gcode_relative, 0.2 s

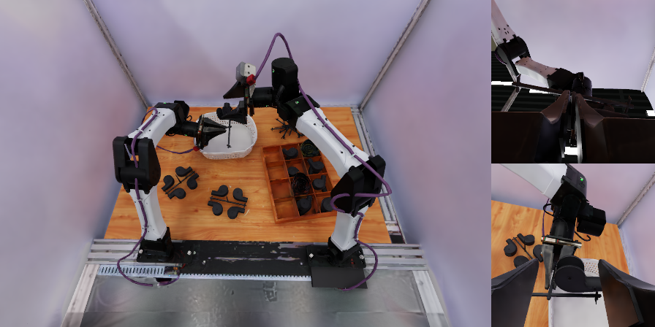R 382 80 371, 2 100 -10, 96 1 27, 67. L 379 102 258, -8 -98 -18, 99 -10 9, 4. Camera -110 -2 853, 51 3 -86, 2 -100 -2

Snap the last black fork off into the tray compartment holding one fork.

T1 G91 G1 X3.3 Y2.5 Z-9.3 A-0.3 B-0.1 C-0.5 S66.9
T2 G91 G1 X0.0 Y0.0 Z0.0 A0.0 B0.0 C0.0 S0.0
